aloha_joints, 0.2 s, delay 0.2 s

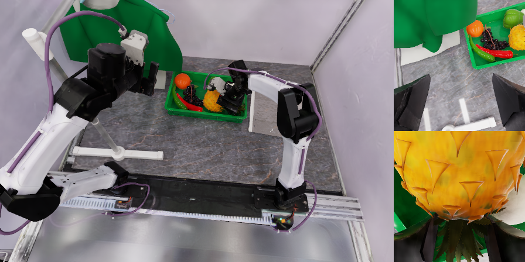R joints 25 119 89 -42 -9 -47, 401 -114 50, 21 29 -94, 95 -30 12, 58. L joints -30 55 73 -43 -19 2, 271 215 351, 90 -16 -41, -24 -96 -15, 84. Camera -184 13 837, 49 2 -87, 8 -100 2
[-0.526, 0.961, 1.278, -0.755, -0.328, 0.028, 1.00, 0.429, 2.080, 1.555, -0.735, -0.155, -0.820, 0.68]

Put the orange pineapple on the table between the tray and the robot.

[-0.526, 0.961, 1.278, -0.755, -0.328, 0.028, 1.00, 0.429, 2.080, 1.555, -0.735, -0.157, -0.821, 0.00]
